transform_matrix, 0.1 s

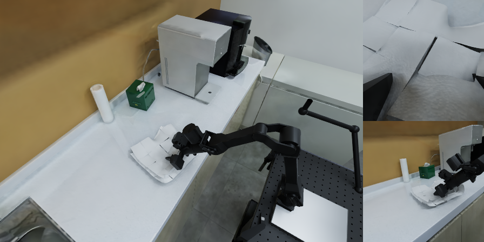R 517 85 23, 78 18 -60, 22 -97 0, 86. Camera 217 469 760, 36 -57 -74, -84 -54 0
matrix: 0.586 0.223 0.779 0.517 0.133 -0.975 0.179 0.085 0.799 -0.001 -0.601 0.023; gripper: 0.086

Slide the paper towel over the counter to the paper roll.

matrix: 0.592 0.242 0.769 0.515 0.144 -0.970 0.195 0.100 0.793 -0.005 -0.609 0.019
